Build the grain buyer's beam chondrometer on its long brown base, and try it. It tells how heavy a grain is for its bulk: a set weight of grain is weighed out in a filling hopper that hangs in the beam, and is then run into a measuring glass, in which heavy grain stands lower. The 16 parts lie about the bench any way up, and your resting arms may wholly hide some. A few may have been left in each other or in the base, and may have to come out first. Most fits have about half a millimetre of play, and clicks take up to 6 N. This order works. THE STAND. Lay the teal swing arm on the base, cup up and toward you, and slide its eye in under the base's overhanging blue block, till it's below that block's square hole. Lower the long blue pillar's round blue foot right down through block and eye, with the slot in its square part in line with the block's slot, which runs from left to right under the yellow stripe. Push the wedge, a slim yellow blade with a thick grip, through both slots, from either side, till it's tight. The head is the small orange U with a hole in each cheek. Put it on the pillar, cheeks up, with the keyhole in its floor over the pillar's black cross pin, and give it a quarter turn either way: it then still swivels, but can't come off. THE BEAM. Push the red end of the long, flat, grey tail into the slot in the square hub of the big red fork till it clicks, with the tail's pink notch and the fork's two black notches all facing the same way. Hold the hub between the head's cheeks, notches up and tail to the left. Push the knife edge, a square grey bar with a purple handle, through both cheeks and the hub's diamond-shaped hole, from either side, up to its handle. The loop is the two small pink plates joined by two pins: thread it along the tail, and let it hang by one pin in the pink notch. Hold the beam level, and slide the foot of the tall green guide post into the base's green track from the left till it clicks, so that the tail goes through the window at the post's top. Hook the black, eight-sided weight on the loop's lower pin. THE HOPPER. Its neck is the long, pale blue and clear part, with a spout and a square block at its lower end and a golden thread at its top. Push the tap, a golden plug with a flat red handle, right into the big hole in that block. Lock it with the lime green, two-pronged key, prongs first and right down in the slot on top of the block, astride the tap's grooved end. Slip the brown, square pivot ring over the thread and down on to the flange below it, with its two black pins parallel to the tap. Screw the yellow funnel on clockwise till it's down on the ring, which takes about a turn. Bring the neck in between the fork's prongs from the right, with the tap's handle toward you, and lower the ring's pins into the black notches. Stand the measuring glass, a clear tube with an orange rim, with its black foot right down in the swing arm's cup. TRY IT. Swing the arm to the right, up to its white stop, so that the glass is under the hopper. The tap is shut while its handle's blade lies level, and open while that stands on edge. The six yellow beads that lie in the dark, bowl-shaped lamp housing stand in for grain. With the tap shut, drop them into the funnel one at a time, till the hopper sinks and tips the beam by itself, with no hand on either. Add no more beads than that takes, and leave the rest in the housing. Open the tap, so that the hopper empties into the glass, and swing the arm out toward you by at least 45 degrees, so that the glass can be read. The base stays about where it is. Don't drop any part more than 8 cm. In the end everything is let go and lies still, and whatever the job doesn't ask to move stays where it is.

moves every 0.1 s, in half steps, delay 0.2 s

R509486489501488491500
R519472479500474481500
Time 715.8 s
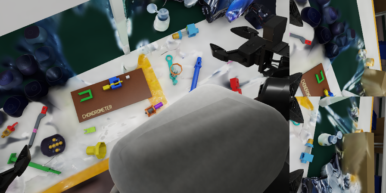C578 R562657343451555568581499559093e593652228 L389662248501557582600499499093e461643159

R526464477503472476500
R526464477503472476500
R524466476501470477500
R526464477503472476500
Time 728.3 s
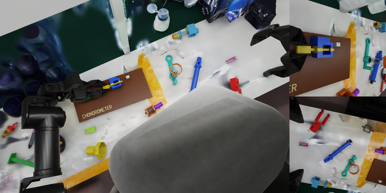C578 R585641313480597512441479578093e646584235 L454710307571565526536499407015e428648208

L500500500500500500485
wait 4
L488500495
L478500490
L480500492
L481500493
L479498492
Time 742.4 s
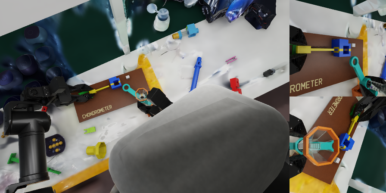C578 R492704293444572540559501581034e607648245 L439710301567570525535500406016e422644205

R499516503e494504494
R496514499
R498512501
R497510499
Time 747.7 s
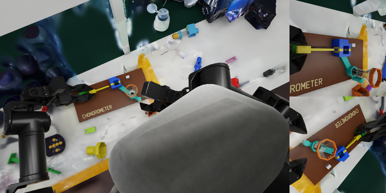C578 R494689292446581522526491596052e600645267 L439710301567570525535500406016e422644205

R528432521511466482500e498388644
R527436519511466482500
R523438514509466482500
R522438510510466484500
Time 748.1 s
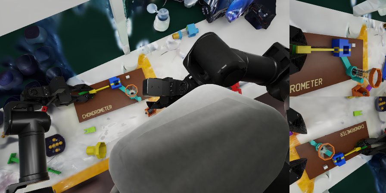C578 R500676292451587512499486599052e599628293 L439710301567570525535500406016e422644205

R525438511510466484500
R528442510509466482500e494376552
R528446514512468484500e495382537
R533468517515468482500
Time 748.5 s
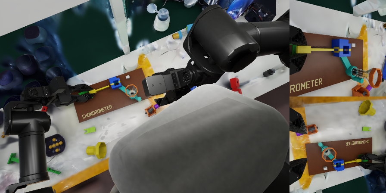C578 R505664292461592503473485595052e597607308 L439710301567570525535500406016e422644205

R539490517517470480500
R549518516517472480500
R555538520519472479500e518428498
R541530510510484484500e508444499
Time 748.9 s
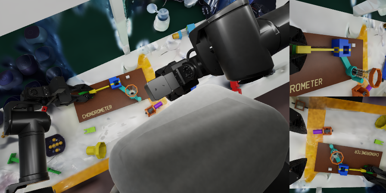C578 R512660295472596504450482585052e596590313 L439710301567570525535500406016e422644205

R542530514512486484500
R545538521515480482500
R538532507510484484500
R541534510512484484500e482456504
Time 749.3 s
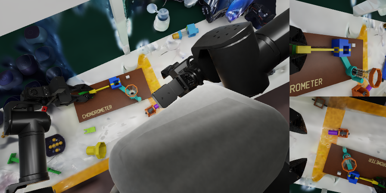C578 R520666299482598511437480575052e598579313 L439710301567570525535500406016e422644205

R545542517515478482500e470450505
R542530514512484484500
R542530512512484484500
R544540520515478482500
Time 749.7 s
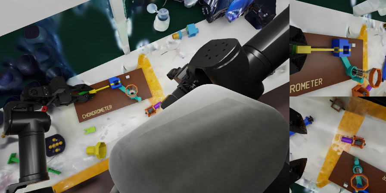C578 R528674301492598518426482565052e594572314 L439710301567570525535500406016e422644205

R540532508510484484500
R540532508510484484500
R544540520515478482500e435486508
R541532510510486484500e445486505
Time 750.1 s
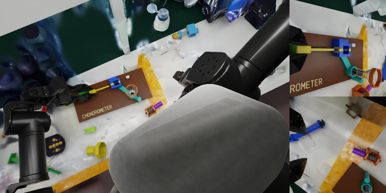C578 R535680304499596526417485553052e587569315 L439710301567570525535500406016e422644205

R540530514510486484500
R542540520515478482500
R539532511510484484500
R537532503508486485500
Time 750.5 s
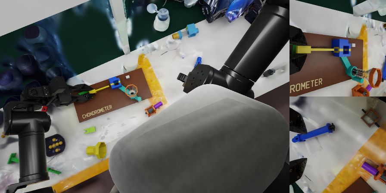C578 R543687309505593536409489541052e576568317 L439710301567570525535500406016e422644205

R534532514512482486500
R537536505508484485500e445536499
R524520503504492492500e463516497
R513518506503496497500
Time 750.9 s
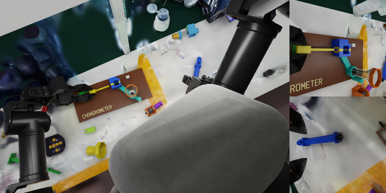C578 R550694311510589544404496529052e566575317 L439710301567570525535500406016e422644205

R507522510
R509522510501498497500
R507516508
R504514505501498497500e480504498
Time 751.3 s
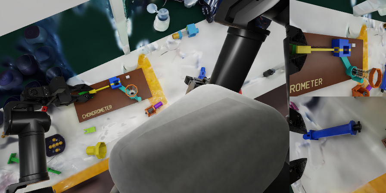C578 R553697313511588546404498527052e562577317 L439710301567570525535500406016e422644205

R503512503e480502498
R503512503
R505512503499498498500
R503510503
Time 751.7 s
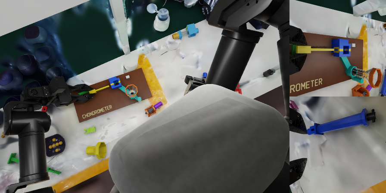C578 R554700314512587548403499526052e559579317 L439710301567570525535500406016e422644205

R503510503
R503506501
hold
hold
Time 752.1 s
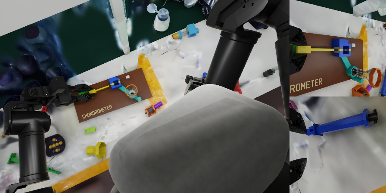C578 R555702315512587548403500525052e558579317 L439710301567570525535500406016e422644205

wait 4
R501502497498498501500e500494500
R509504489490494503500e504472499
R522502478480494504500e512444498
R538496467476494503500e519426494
